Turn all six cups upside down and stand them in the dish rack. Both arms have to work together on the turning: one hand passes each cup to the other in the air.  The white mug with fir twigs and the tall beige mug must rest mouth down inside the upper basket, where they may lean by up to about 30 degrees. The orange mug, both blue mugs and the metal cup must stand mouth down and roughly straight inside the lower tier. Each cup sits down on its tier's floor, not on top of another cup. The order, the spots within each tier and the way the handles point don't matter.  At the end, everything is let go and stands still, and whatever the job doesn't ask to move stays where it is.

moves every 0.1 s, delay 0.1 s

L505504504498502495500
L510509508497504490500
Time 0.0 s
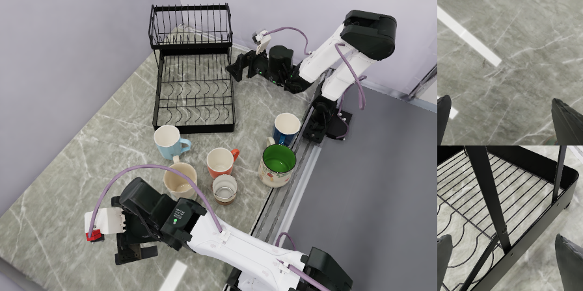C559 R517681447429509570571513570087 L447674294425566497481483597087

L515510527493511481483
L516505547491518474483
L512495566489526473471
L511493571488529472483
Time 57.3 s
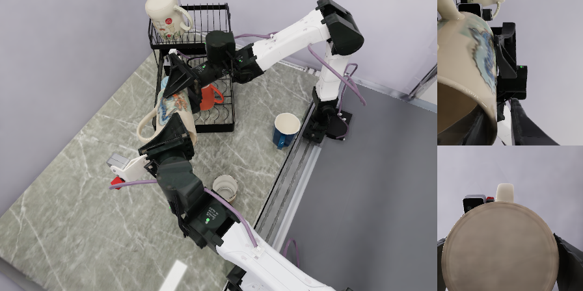C559 R469636361418501443504600496079 L478622340463503593500400503025

R500484515504502506490 L519539471485515496514
R498491524508503504490 L520545473481519501500
R500496538520509501490 L522553490474525507500
R502500552530515498490 L526554502471530512500
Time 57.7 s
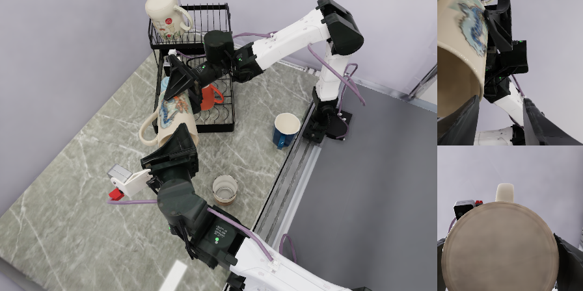C559 R468640365418509444508600503079 L482623330473504596512401508039

R515488558538517498490 L532553516468532516500
R529471560543517501490 L535557524465532518500
R543450563545514504490 L542561530463532520500
R549439565545513505490 L543563531461531522500
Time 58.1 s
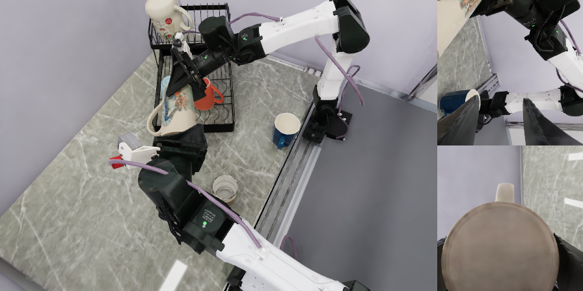C559 R472645382414536465523590537079 L491629339500521598541411519039

R552435566543512504490 L543563531461529526500
R553437567541511502490 L541565531461528529500
R552439567538510501490 L541569530461527531500
R551439567537509500490 L541570527461528532500
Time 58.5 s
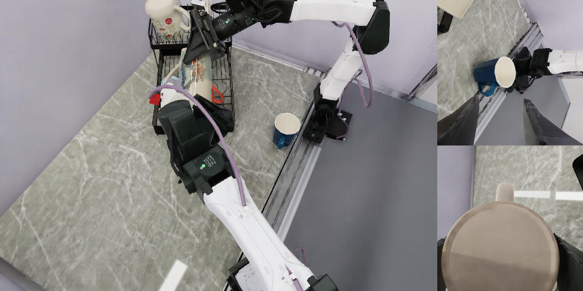C559 R483629398411545487527572564079 L504635353519541589568429518039

R546437568535508501490 L540571524461528534500
R541435568534506502490 L539571521462529536500
R530437573534506504490 L538573516462530537500
R518445578533506503490 L536574511463531538500
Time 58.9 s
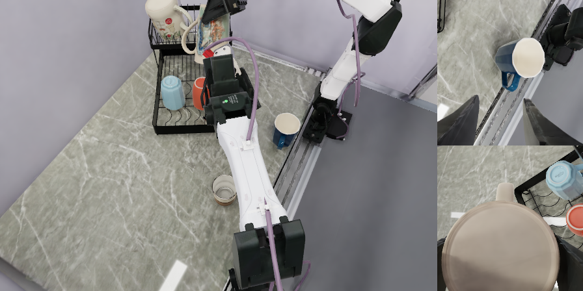C559 R496610418411546509534549580079 L521646370527563572590456505039

R506457584533507502490 L535575506464531538500
R497461589532508503490 L533576502464532539500
R490472586529507504490 L533575498467530535500
R486479581526507505490 L531574496469528533500
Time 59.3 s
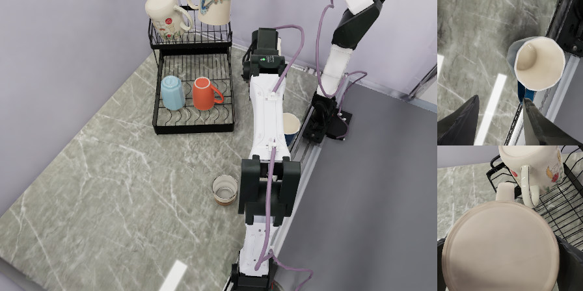C559 R497600449415542532544523587079 L540661387522582552597488477039

R489485557519505505490 L520562488473519524500
R491482537514503507490 L510548483478512517500
R495472517511501510490 L495534473480506513500
R499463508511500512490 L487523469482504511500
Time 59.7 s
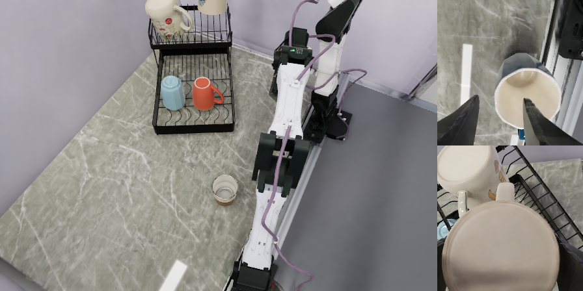C559 R494608463420546538549514586079 L551672393519588543593498463039

R500461506510500513490 L485520469483503510500
R500462505510500513490 L485524469482502510500
R500462505510500513490 L485526468481502510500
R501463505510500512490 L485526468481502510500
